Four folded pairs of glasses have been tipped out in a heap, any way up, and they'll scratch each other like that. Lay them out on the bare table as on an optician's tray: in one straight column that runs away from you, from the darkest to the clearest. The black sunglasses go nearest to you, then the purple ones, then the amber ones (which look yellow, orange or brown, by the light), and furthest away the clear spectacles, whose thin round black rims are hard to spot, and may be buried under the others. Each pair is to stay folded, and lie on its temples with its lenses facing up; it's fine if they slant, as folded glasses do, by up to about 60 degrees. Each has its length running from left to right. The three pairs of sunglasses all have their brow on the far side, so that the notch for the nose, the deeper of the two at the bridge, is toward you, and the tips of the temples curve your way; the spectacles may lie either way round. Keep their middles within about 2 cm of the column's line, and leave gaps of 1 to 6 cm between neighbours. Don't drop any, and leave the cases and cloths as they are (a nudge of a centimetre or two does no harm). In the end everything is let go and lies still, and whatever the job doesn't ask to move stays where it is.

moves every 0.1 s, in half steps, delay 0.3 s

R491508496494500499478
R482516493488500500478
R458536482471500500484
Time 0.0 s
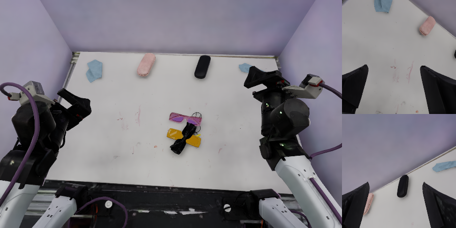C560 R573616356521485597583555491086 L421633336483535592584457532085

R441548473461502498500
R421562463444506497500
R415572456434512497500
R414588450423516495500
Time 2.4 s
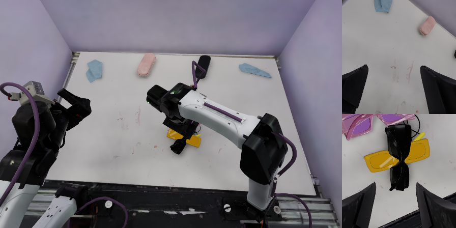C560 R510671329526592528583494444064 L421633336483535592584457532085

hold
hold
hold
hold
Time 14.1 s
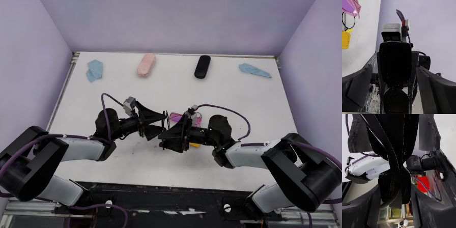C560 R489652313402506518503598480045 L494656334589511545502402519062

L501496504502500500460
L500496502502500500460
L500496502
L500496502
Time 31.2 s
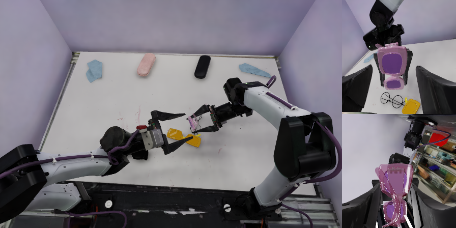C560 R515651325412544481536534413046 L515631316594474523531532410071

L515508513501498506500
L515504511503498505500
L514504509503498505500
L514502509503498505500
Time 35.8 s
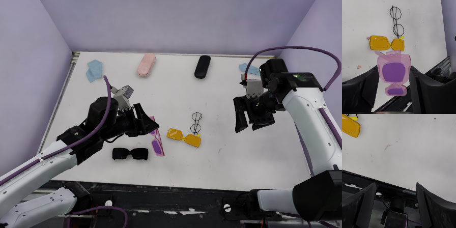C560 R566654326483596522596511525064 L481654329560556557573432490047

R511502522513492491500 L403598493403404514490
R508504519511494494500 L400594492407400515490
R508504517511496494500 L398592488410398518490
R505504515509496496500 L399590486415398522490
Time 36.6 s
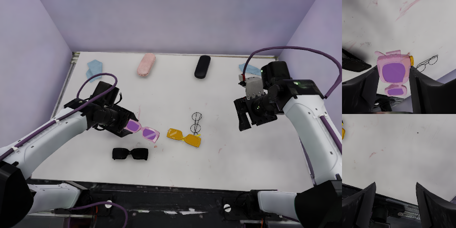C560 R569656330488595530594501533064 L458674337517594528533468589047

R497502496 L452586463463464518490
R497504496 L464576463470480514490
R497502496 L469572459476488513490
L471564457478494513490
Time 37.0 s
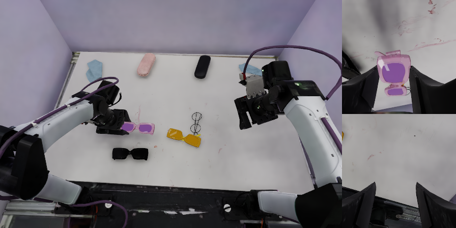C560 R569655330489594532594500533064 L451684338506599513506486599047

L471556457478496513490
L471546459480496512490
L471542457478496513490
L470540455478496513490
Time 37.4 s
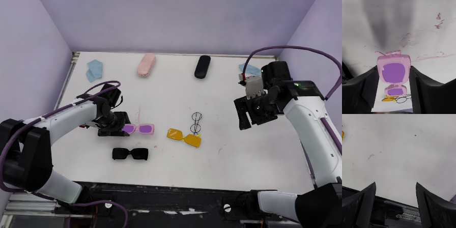C560 R569655330489594532594500534064 L451688338505599512502488599047

L470540453476498513490
L470540451476498513490
L472536455478498513490
L478522462484498509490
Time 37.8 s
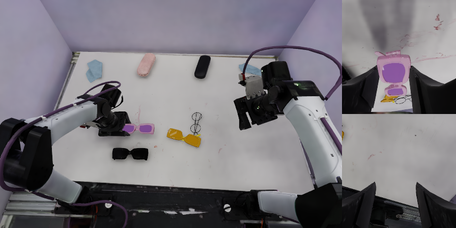C560 R569655330489594532594500534064 L451689339505599513502487599047

L487508476489500506490
L493502487495500503490
L497500495
hold
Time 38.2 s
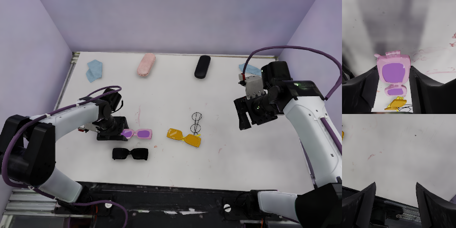C560 R569655330489594532594500534064 L448693334500600505501495600047

hold
hold
hold
hold
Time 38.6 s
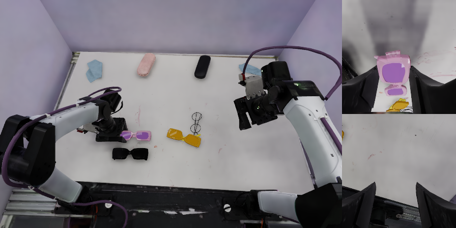C560 R569655330489594531594500534064 L447693333499600503501497600047

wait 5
L502498502502500498517
L503498504502500498517
L503498504502500498516
hold
hold
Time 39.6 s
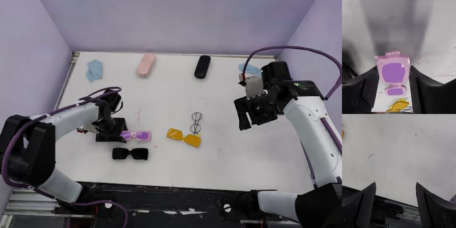C560 R569655330489594531594500533064 L447693333499600503501497600060

hold
hold
L502492502
L502486502
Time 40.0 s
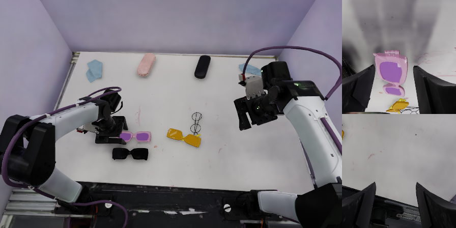C560 R569655330489594531594500533064 L447693333499600503501497600062

L502472502
L502456502
L502434502
L504416501
L518412496502506502500
L533420489501510504500
L567440480500520508500
L595454474498528513500
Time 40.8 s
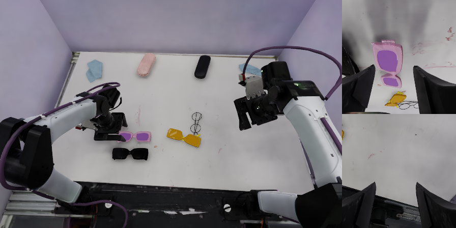C560 R569655330489594531594500533064 L448685335500600505501495600062

L621468475502534518500
L631482481502536522500
L636494484503536526500
L634496485504536528500
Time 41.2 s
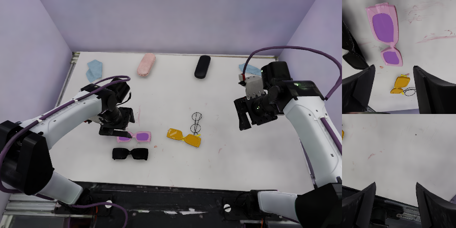C560 R569655330489594531594500533064 L462676334500600507516493599062

L633492489508536527500
L632490487508538527500
L614490487508536527500
L597490486508532527500
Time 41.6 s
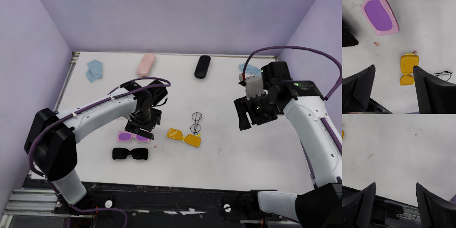C560 R569655330489594531594500533064 L488676332494599510538493592062

L558494486505524525500
L530494486503518524500
L499494486502512520500
L487494486501510516500
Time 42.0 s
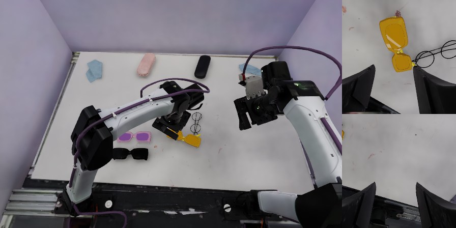C560 R569655330489594531594500533064 L510676332490598515553492584062

L482494490501508514500
L484494493502506512500
L489494494502506510500
L491494494504506509500
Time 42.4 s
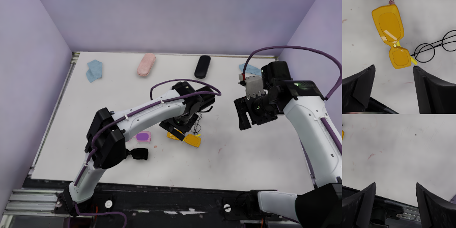C560 R569655330489594531594500533064 L511676331486598515556495583062

L491496496504506507500
L495498497501504506500
L499500496
hold
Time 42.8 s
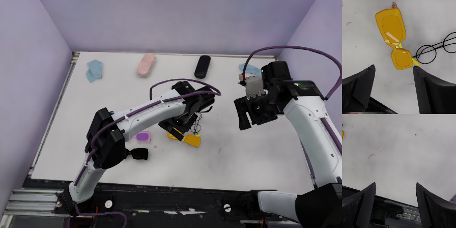C560 R569655330489594531594500533064 L510675331484597516557496582062

hold
hold
L496506503497494496507
L493512506494488493507
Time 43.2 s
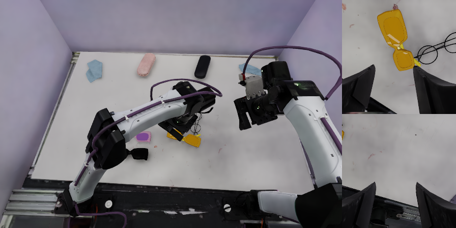C560 R569655330489594531594500533064 L509675331482597517558497581062

L482524514486474482506
L475536519478462474500
L473534530477452466500
L485514536481448459500
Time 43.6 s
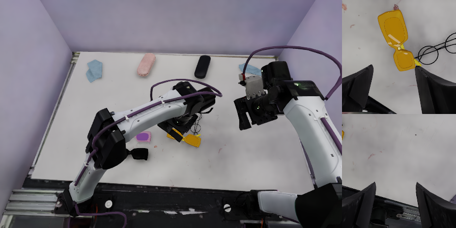C560 R569655330489594531594500533064 L508677330481597515558499582069

L506494527492460459500
L522484516497472464500
L526484509500482471500
L524486507501486477500
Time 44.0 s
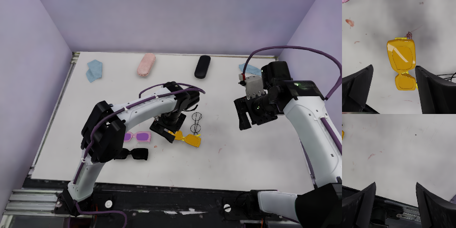C560 R569655330489594531594500533064 L500687334485599499540507591069

L516494507502488481500
L514498507501490484500
L512508508501490484500
L512516508501490484500
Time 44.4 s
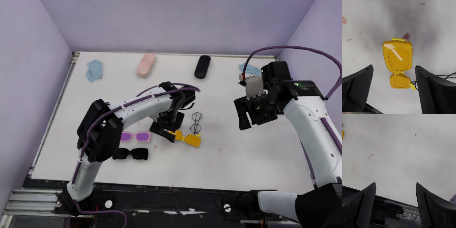C560 R569655330489594531594500533064 L502688334491600498537505593069

L509522506501490485500
L510522508501490485500
L512514510501490485500
L510510510502490487500
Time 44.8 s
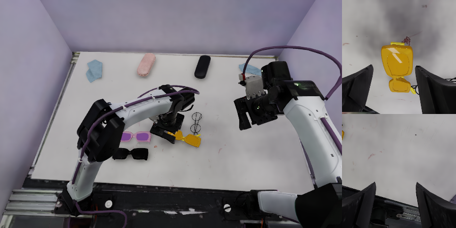C560 R569655330489594531594500533064 L502692333492600498537505593069

L508504509500490488500
L507502507498490490500
L505500505498490490500
L505500503498490490500
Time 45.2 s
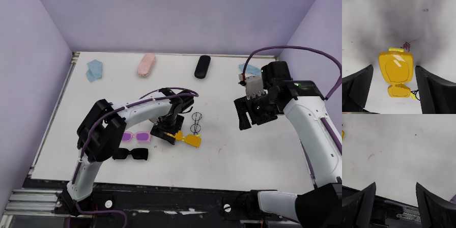C560 R569655330489594531594500533064 L503694334494600500537503593069

L505500503498490490500
L503500504498490490500
L503496504498492492500
L503496504498492492500
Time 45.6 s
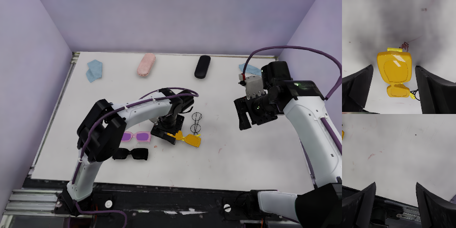C560 R569655330489594531594500533064 L503694334494600500537502593069

L503496504499494494500
L501496504499496496500
L501496504
L501496504
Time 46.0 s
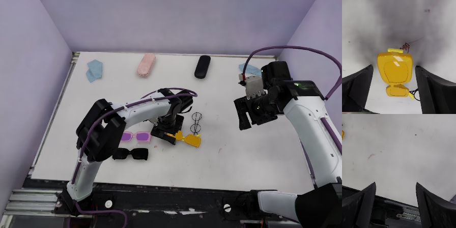C560 R569655330489594531594500533064 L503695334497600498534503594069

hold
hold
hold
hold
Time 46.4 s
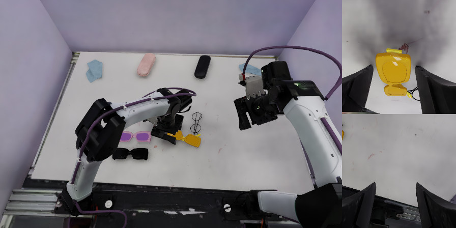C560 R569655330489594531594500533064 L503695335498600498533502594069

L500496500500500500460
L500496500500500500460
L500496500500500500460
L500496500500500500460
L500496500500500500460
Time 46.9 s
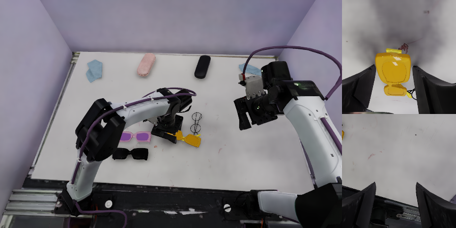C560 R569655330489594531594500533064 L503695335498600498533502594046

L500496500500500500460
L498492498
L495488497
L492470491
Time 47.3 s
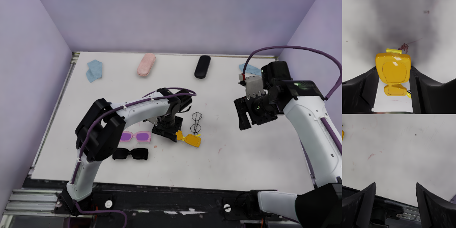C560 R569655330489594531594500533064 L503695335498600498533502594047

L489452488502502500490
L489430486502504500490
L489414488502506500490
L492424489500508500490
L496438491500508500490
L494462491498508502490
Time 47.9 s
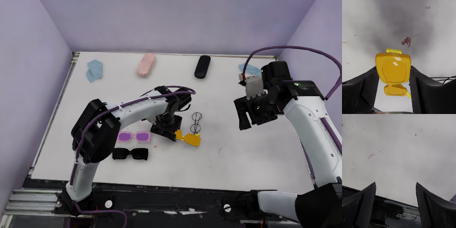C560 R569655330489594531594500533064 L502688333498600498533502594047

L494478491498508502490
L499484494500506500490
L502488498502506500490
L502488500502506500490
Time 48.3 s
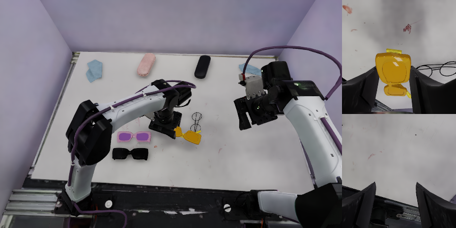C560 R569655330489594531594500533064 L501681333498600498534503594047

L502488500502506500490
L504488499
L504490499
L502494500
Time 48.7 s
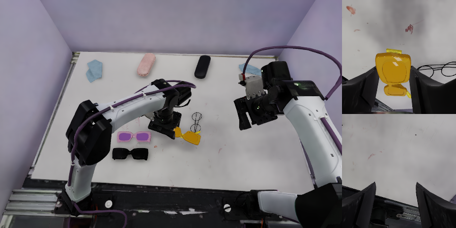C560 R569655330489594531594500533064 L501681333497600498535503594047

L502496500
hold
hold
hold
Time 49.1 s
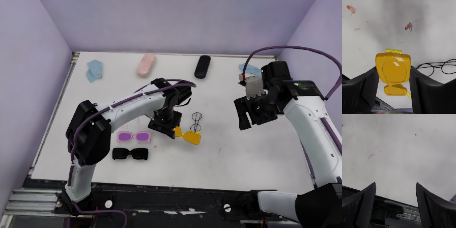C560 R569655330489594531594500533064 L501680333498600498536503593047

hold
L496502503500508500490
L493502506500518500490
L482502512500540498490
L475504517500560498490
